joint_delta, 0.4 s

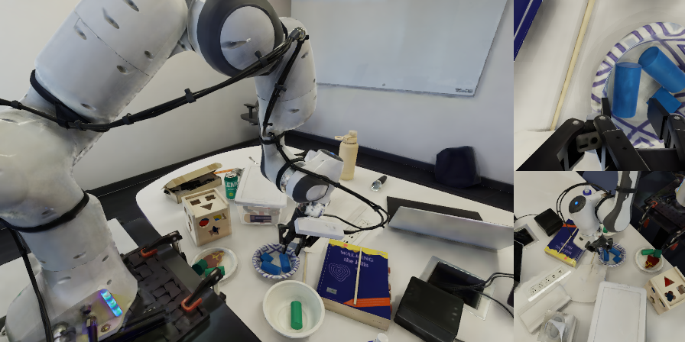R joints -33 48 15 -115 -11 147 -62, 485 -110 63, -21 18 -96, -75 60 28, 41. Camera -11 -472 650, 63 64 -44, 71 -71 -2

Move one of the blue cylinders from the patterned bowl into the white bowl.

R507519491491500529521499
